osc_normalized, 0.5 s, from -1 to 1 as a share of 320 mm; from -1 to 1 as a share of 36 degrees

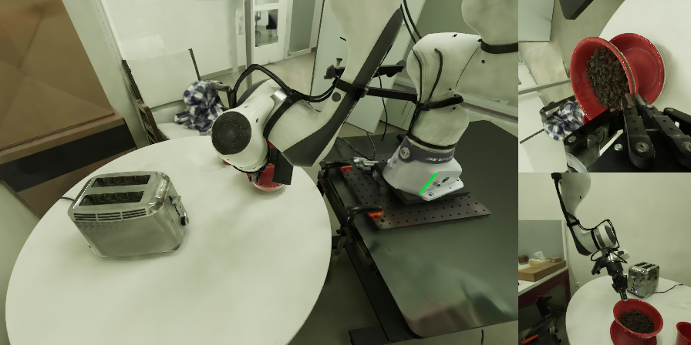R 445 -90 145, -27 -63 -73, 28 68 -68, 5. Camera 541 436 584, -12 -74 -66, -99 17 0

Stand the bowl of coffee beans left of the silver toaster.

[0.051, 0.158, -0.003, -0.006, 0.000, 0.181, 1.00]
